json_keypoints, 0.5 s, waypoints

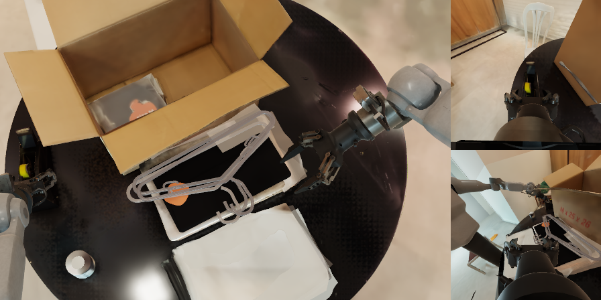R 410 -249 220, -1 86 -51, 92 -19 -35, 88. L 755 261 56, 62 -16 -77, -25 -97 0, 89. Camera 142 51 1294, 33 -18 -93, -47 -88 0
{"right": {"points": [411.1, -351.8, 281.8, 359.9, -238.4, 238.9, 459.4, -259.4, 201.4]}, "left": {"points": [680.8, 280.0, 148.4, 741.9, 208.3, 56.4, 768.7, 313.6, 56.2]}}

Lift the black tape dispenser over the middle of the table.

{"right": {"points": [410.8, -351.7, 281.9, 359.1, -238.2, 239.0, 459.6, -259.5, 201.2]}, "left": {"points": [680.5, 279.3, 148.3, 750.2, 240.9, 56.2, 759.9, 279.3, 56.2]}}
